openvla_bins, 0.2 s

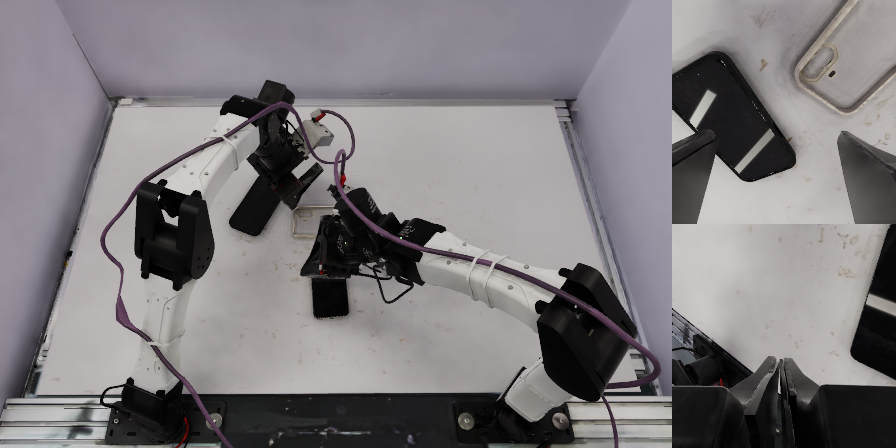R -48 79 889, -66 8 75, 75 18 64, 0. L -111 -73 1048, 28 34 90, 61 66 -44, 85. Camera 944, -1 -51 -86

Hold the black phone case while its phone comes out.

111 119 123 137 122 128 0 114 122 135 128 113 104 255
